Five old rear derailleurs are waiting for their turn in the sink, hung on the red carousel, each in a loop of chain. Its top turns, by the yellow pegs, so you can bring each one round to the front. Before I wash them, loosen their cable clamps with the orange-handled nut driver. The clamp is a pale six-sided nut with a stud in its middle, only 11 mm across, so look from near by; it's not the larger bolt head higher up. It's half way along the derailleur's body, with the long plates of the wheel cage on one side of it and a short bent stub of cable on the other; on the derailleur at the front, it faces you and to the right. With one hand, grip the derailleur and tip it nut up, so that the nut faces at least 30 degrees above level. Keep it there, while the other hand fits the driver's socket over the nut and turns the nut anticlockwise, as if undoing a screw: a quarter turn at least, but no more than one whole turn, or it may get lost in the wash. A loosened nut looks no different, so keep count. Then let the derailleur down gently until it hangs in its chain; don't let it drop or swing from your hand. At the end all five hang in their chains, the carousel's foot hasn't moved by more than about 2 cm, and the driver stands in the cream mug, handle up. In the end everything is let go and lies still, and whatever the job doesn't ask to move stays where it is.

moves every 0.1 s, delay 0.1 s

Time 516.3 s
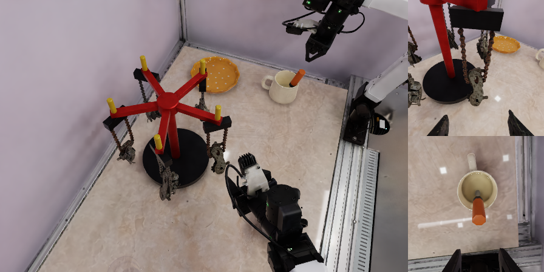C557 R586668436487598513551495586037 L521669331461536585589493545060

hold
hold
hold
hold
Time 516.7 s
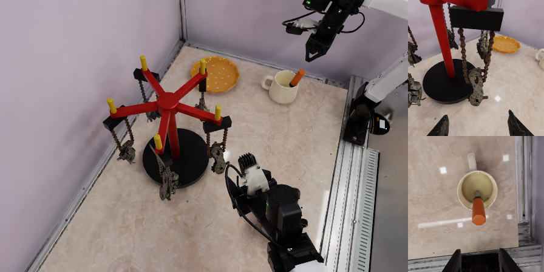C557 R586668436487598513551495586037 L521669331461536585589493545060

done
